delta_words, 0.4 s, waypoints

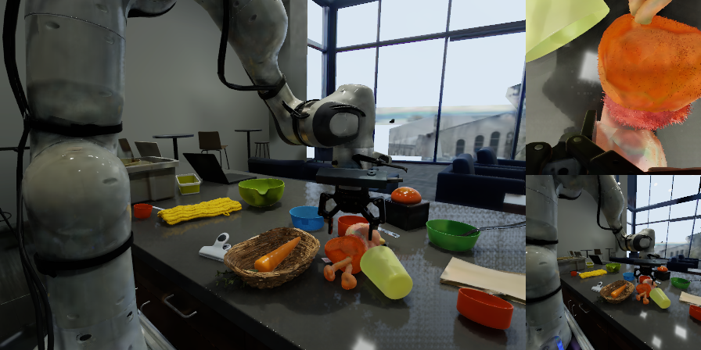R 201 282 628, 0 100 0, -90 0 44, 88. Camera 342, 0 20 98, 100 2 0

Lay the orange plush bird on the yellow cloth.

R right 1 down 36 away 1 tipaway 0 close 1
